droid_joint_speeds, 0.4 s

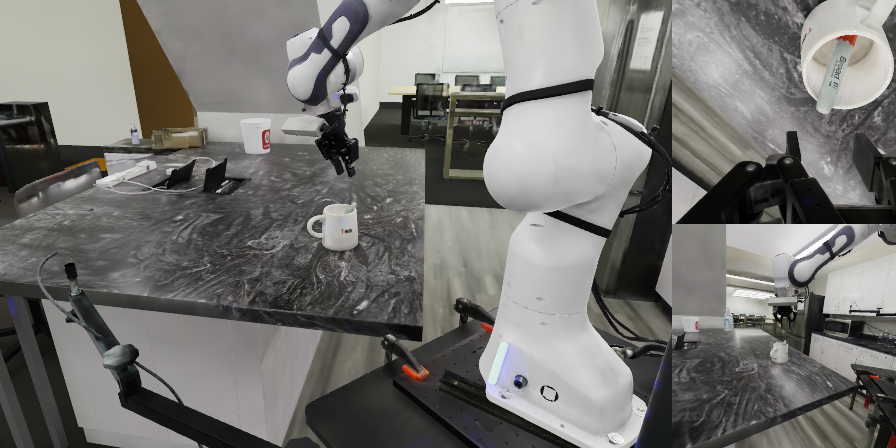R joints -4 22 -2 -106 -23 123 91, 616 -127 216, -7 -32 -95, 99 7 -9, 41. Camera -264 569 524, 74 -56 -38, -60 -80 0

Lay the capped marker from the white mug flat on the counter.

[0.08, 0.15, -0.09, 0.11, -0.03, -0.02, 0.37, 0.54]
